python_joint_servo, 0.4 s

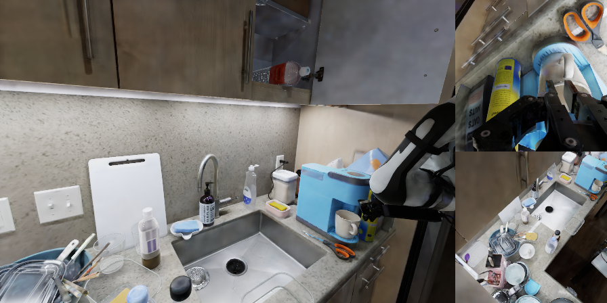R joints -31 18 3 -142 8 187 -3, 507 -292 168, 39 -23 -89, 53 85 1, 17. Camera 165 462 540, 89 -41 -21, -41 -91 3
arm.servo_j([-0.547, 0.314, 0.055, -2.477, 0.138, 3.272, -0.057])
arm.gripper.move(0.017)

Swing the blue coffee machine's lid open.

arm.servo_j([-0.746, 0.116, 0.213, -2.489, 0.153, 3.116, -0.157])
arm.gripper.move(0.000)
